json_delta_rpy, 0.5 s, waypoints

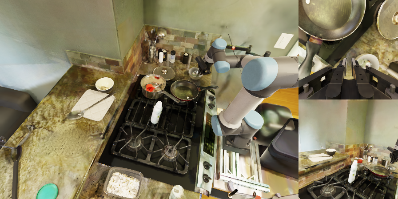R 306 -358 178, 19 -20 -96, 67 -69 28, 11. Camera 393 680 1025, 18 -62 -76, -96 -28 0

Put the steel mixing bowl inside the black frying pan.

{"arm": {"position": {"x": -29.1, "y": -85.0, "z": -61.2}, "rotation": {"roll": 0.0, "pitch": 0.0, "yaw": -0.2}, "grip": 0.59}}
